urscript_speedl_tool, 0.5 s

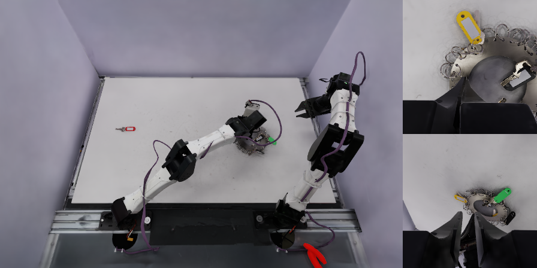R 419 802 575, -12 93 36, 22 38 -90, 20. L 196 926 555, 21 73 66, 95 -1 -30, 0. Camera 964, 0 86 51, 100 0 0

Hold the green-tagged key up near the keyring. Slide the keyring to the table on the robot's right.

speedl(in_tool([0.000, 0.000, 0.000, 0.00, 0.00, 0.00]), a=5) # right
rq_move(201) # right
speedl(in_tool([-0.003, 0.000, 0.001, 0.00, 0.00, 0.01]), a=5) # left
rq_move(255) # left
